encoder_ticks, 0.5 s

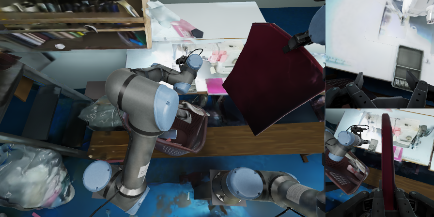R joints -91 -71 -83 -97 102 -21, 390 -378 577, 33 19 -92, 38 -92 -6, 16. L joints -114 -125 -95 -34 106 -42, 619 -61 93, 35 13 -93, 33 -94 -1, 84. Camera -83 22 978, 48 3 -87, 5 -100 0
1011,1245,1100,950,3204,1805,16,748,630,967,1657,3249,1566,84

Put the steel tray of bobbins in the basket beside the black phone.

1011,1245,1100,950,3204,1805,0,724,487,1100,1719,3214,1710,84
